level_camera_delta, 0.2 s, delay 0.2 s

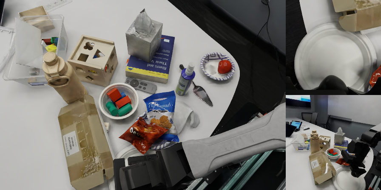R 38 627 29, -29 96 -5, -15 1 99, 54. Camera 701, 0 89 45, 100 0 0

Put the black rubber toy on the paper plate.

R486521490499499503486
